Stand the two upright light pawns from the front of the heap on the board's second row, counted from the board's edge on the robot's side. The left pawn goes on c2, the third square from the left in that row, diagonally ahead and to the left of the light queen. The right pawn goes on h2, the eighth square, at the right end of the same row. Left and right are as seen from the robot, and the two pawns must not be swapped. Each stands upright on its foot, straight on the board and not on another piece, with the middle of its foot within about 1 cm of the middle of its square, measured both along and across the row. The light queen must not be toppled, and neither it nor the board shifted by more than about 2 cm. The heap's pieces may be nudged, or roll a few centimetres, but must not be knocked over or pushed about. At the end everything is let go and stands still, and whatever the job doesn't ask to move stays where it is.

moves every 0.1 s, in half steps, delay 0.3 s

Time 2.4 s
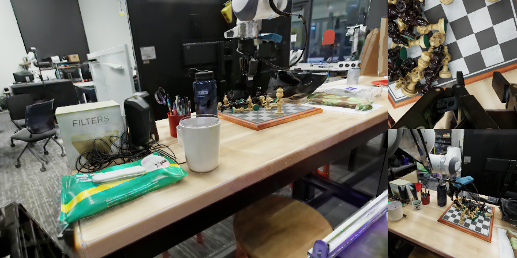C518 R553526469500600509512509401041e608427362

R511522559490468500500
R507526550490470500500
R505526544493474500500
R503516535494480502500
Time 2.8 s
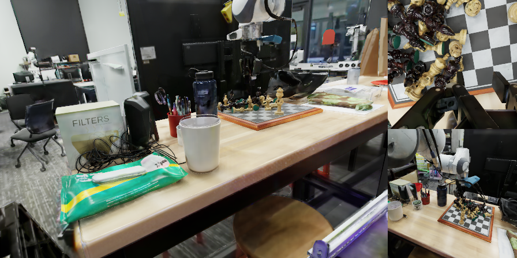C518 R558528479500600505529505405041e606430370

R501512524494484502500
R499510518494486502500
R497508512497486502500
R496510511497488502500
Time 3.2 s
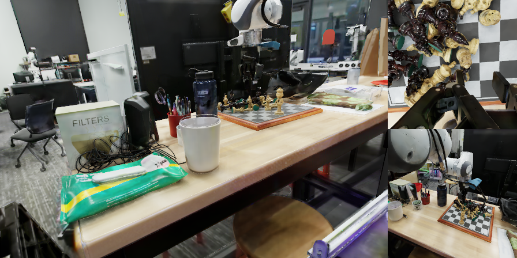C518 R560534484501600503541502409041e604433376

R496510511497488502500
R497512512497488502500
R495508514497490502500
R495504514498494504500
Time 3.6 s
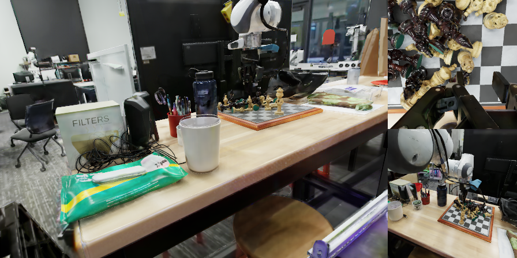C518 R560536484501600501546501411041e603434378

R495498514498496504500
R495494514
R494492512
R494492512
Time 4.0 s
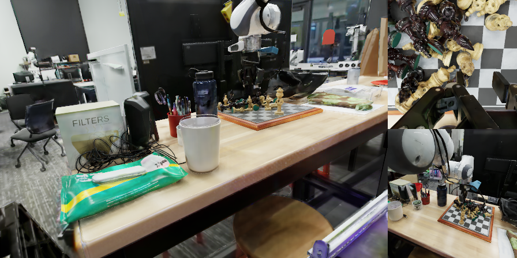C518 R560538484502600500549499413041e602435379

R494494509
R496496505
hold
hold
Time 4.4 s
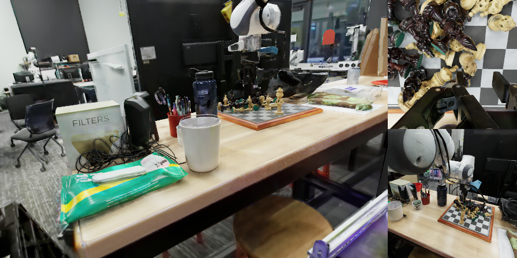C518 R560537486500600500549500413041e602435380

hold
hold
hold
hold
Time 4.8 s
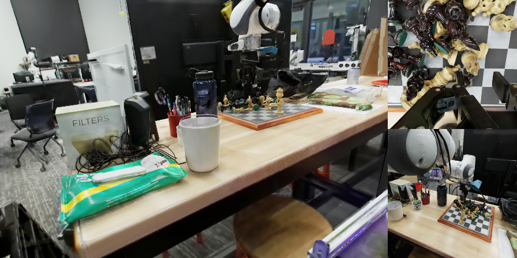C518 R559537486500600500550500413041e602435381

hold
R504512502500502500500
R508524504500506500500
R508542504502506499500
R506554505503506500500
R502556506503506500500
R501554504504504502500
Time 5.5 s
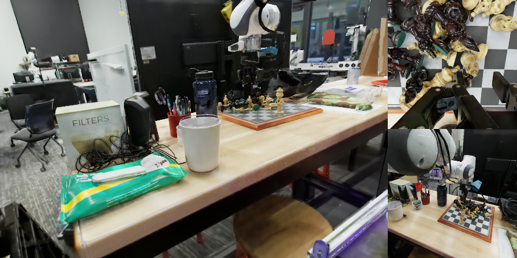C518 R560539486500600498549498413041e602436382

R500538503506504501500
R498522501506504501500
R499510498506504501500
R499504498506504501500
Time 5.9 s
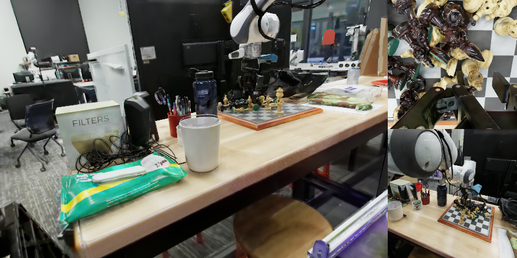C518 R561546487501600497549498413041e601437384

R500504500506504501500
R500504500506504501500
R500504497506504501460
R501502494503502500460
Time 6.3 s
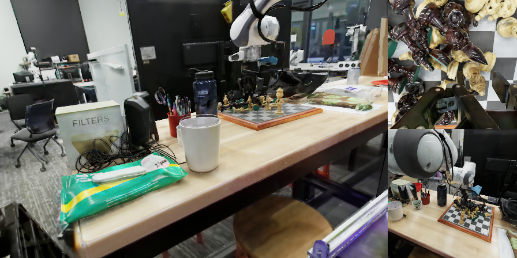C518 R560547487501600498549498413041e601438385

R502500493502502499460
R502496493500500500471
R502494496500500500479
R500494497500500500479
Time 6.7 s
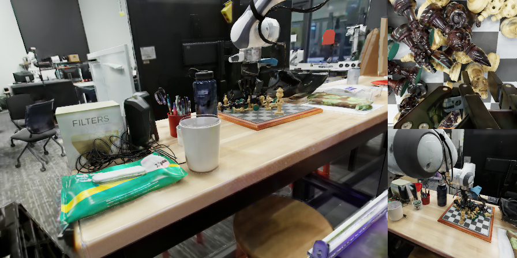C518 R560549487500600500547500412025e601438385

R503490500500500500479
R502486503
R508480504
R512476503
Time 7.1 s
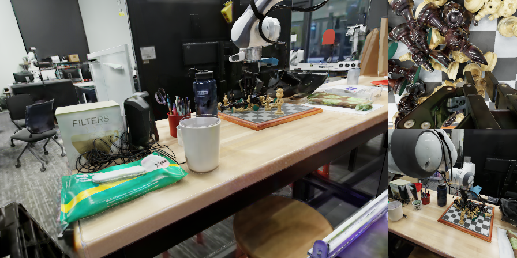C518 R560548487500600500547500412021e601437384

R515472504
R516470501
R513466500
R510462500
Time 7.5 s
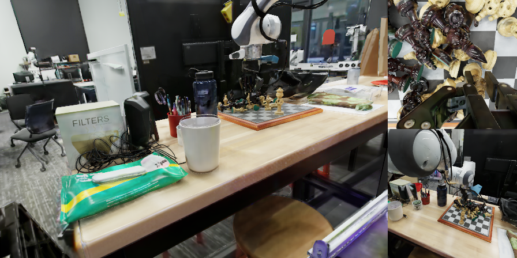C518 R560545487499600501547502412021e602437383

R506456501
R502452503
R504464505
R504478505
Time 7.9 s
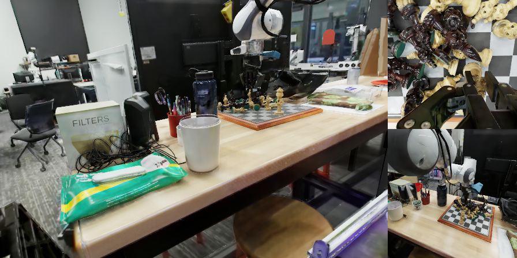C518 R561540487499600502546502411021e603435381

R504490505495498496490
R504498505495498496490
R503500508
R503502510
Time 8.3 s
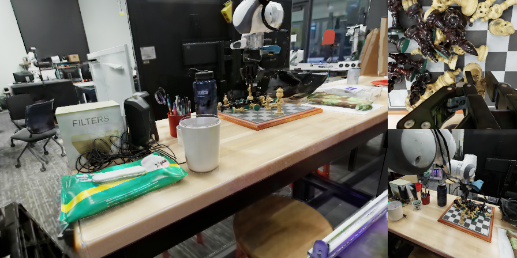C518 R561536487499600501546502411021e604434379

R501506512
R500506510
R499506506
hold
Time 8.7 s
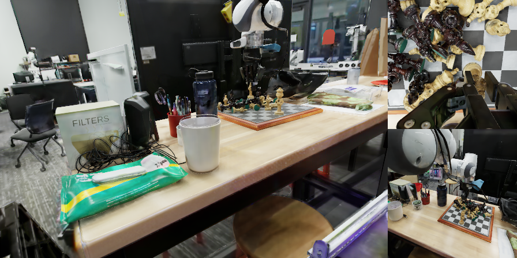C518 R562535487500600500546500411021e603435380

hold
hold
hold
hold
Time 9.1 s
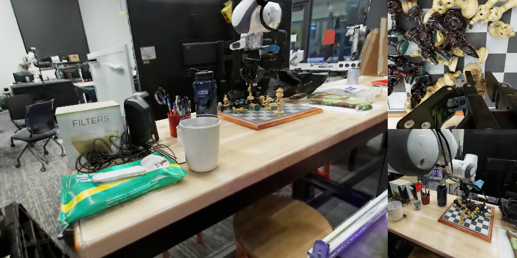C518 R562536488500600499547499412021e603435381

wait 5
R509498481500510500490
R517498465500520500490
R526498441500536500490
R536498421502546499490
R541498410503552500490
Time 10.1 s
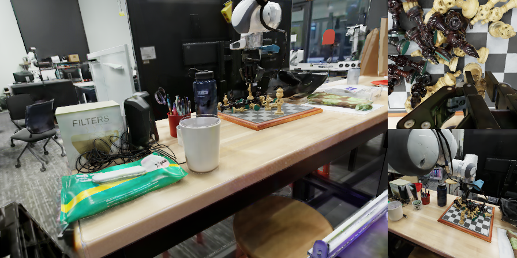C518 R562536488500600499545499411021e603435380

R543498406506556501490
R540516413506556501490
R534530422506554501490
R526532444506542501490
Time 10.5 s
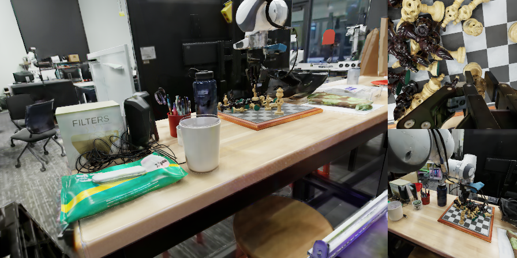C518 R566536479501600497528497404021e606432375

R517538465507536500490
R509540481507530500490
R504538492507528500490
R502536496506524501490
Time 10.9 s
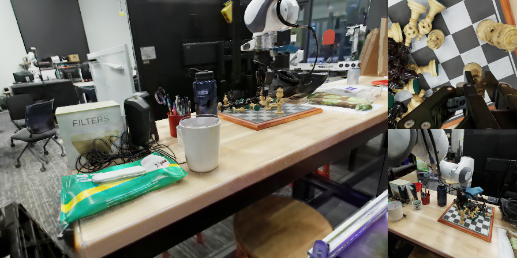C518 R570539469501600497505497400021e609429367

R500526500506518501490
R500524500506512501490
R500526500506510501490
R500528500506508501490
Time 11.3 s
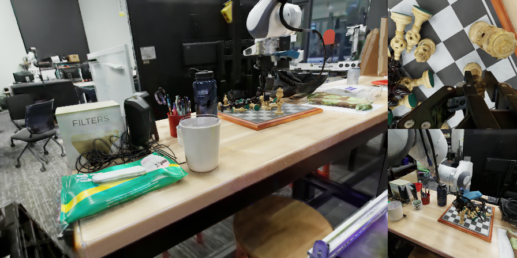C518 R571543467501600497495497400021e609428367

R499530498506508501490
R498526501506506501490
R497522502504506502490
R498516504504506502490
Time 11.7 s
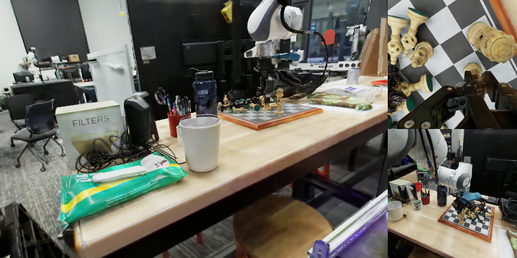C518 R572545466501600498493498400021e609428367

R496514505504506502490
R496514505504506502490
R496514505504506502490
R497514502503506500490
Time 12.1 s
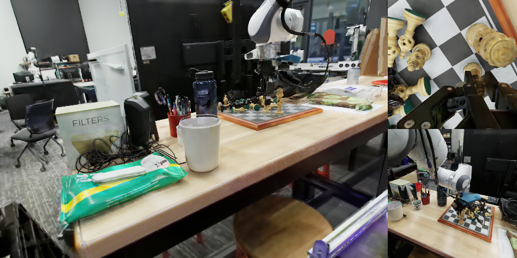C518 R572547466501600498492498400021e609428367

R496510501
R496506501
R497500500500502500521
R500498500500500500521
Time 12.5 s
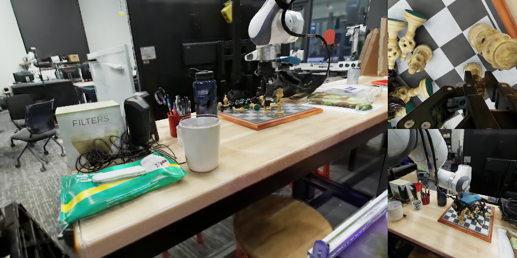C518 R572548466500600500491500400021e609429367

R501498502500500500521
R501498502500500500513
hold
hold
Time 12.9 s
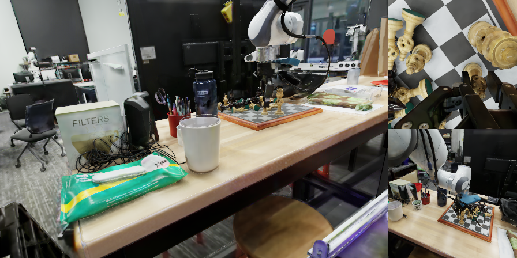C518 R571549466500600500489500401033e609429368

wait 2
R500482500
R500466497
R502438496
R503412490
R510410500497506500500
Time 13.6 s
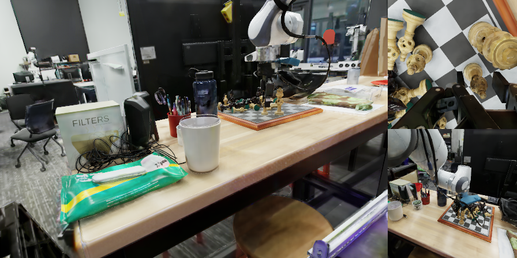C518 R571548467500600500489500401041e609428367

R518420511499514498500
R526450528496528498500
R530480540496538498500
R531500549495544496500
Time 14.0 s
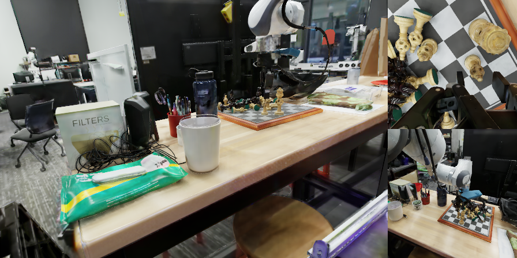C518 R571539468499600501488501401041e610427364

R528512551493544498500
R520514540493532498500
R516512538493528498500
R513510535493526498500
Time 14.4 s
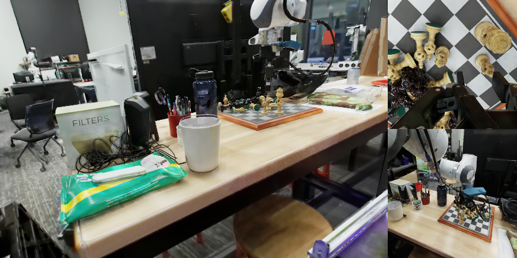C518 R575534474499600503467502406041e611428365

R511506532494526499500
R511504529494524499500
R509504518494516499500
R509502516494514499500
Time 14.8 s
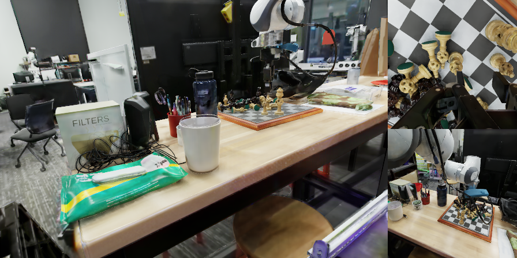C518 R577536479500600502456502410041e610429369

R509502516493514500500
R510502517493516500500
R509504518493516500500
R506504515493514500500
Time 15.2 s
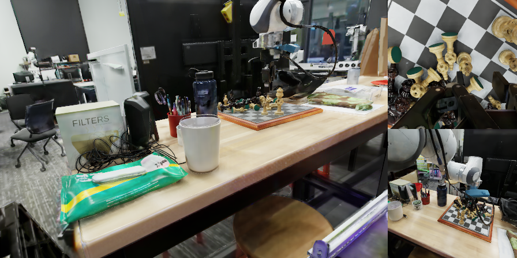C518 R578536482500600503448502415041e609430372

R504504509493508500500
R502502506494506499500
R501500502496504501500
hold
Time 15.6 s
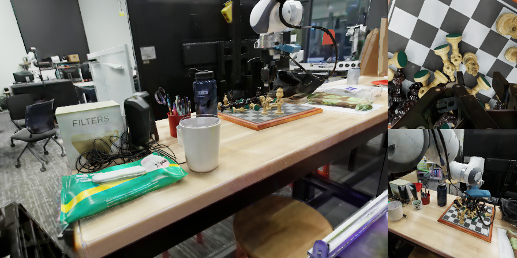C518 R579537484500600502443502418041e609431374

hold
hold
hold
hold
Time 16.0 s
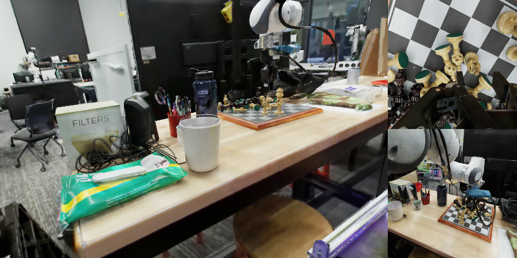C518 R580537485500600502441502419041e608431374

hold
hold
hold
hold
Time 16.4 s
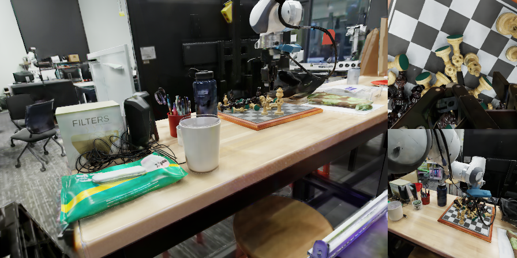C518 R580537485500600500441500419041e608431375

hold
hold
R500512497
R499526498
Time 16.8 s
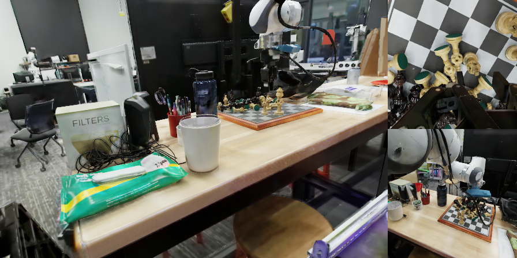C518 R579537485500600500441500419041e608432375

R498542497
R499556498
R498558501
R500554500
R500538500
R500522500
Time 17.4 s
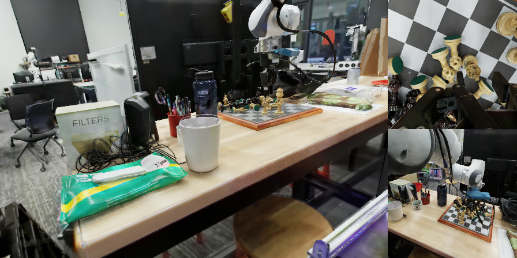C518 R579543484501600498441499419041e607433377

R500510500
R500506500
R500504500
R500504497
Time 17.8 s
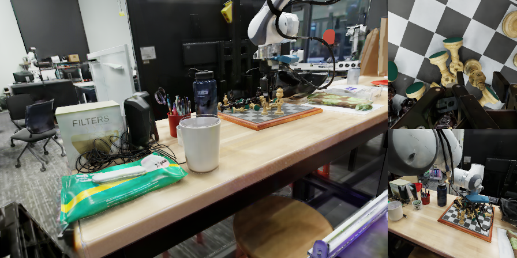C518 R579547484501600498441499419041e607434379

R502502496501498502460
R501500494500498500460
R502498496500498500461
R502496496500498500471
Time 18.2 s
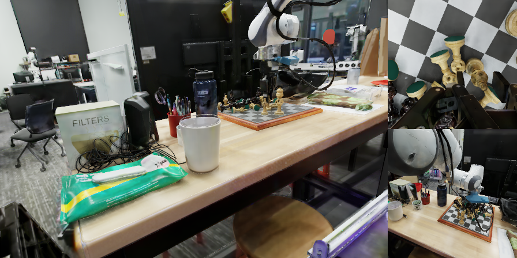C518 R579548485500600500441500419039e606434379

R502496496500498500479
R500496497500498500479
R502486496500498500479
R502478496
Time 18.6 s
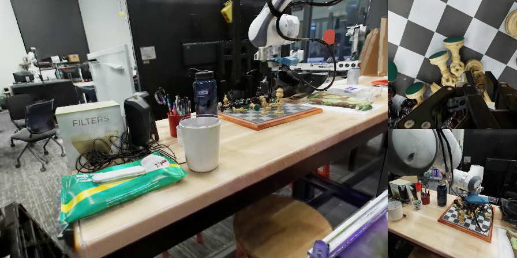C518 R579548485500600500441500419021e607434379

R502462493
R502448493
R503444490
R504442492
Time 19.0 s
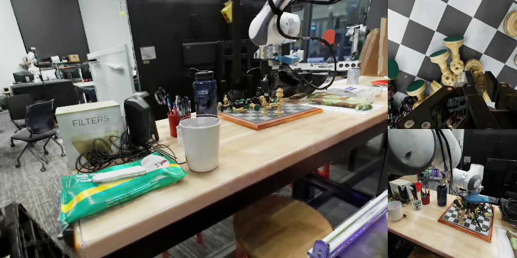C518 R579546485500600501441501419021e607433377

R504458495
R504476499
R504490502495500496490
R504498502495500496490
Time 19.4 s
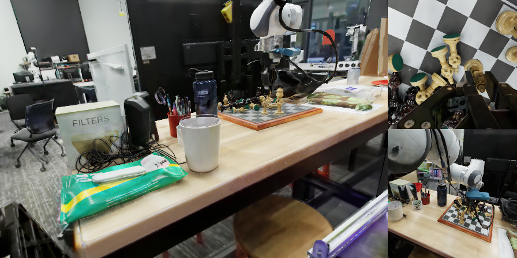C518 R579538483499600502442501419021e609431374

R505500504495500496490
R504500505495500496490
R502500506
R502500509
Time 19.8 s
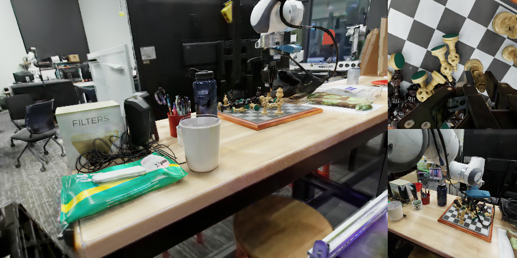C518 R579537483499600501441500419021e609431373

R502504509
R502506509
R501506504
hold
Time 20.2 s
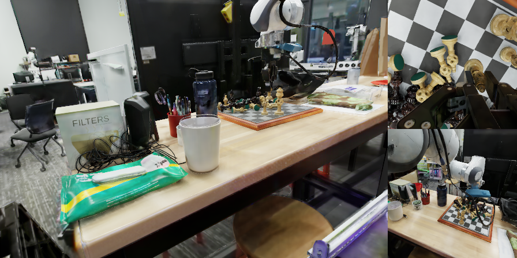C518 R579536483499600500442499419021e609431373

hold
hold
R502496499
hold
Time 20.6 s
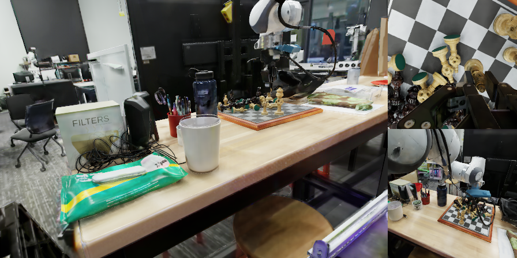C518 R579537484500600499442500419021e608431375

R518498501
R536498505
R562498514
R583498518
R586498518
R590498521
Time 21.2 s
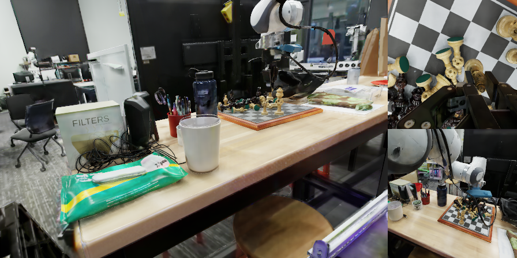C518 R582537485500600500441500419021e609431375

R587500520
R585500521
R587510523
R586520526
